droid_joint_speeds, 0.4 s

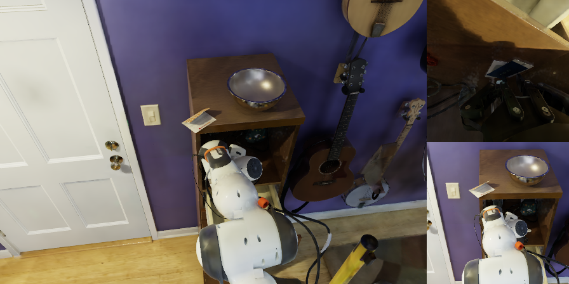R joints 17 10 -13 -122 78 159 -94, 680 61 250, 61 37 -70, -51 86 1, 26. Camera -172 119 1278, 70 -5 -71, -7 -100 0

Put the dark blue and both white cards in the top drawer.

[-0.06, 0.20, 0.00, 0.19, 0.73, -0.12, -0.64, 0.71]
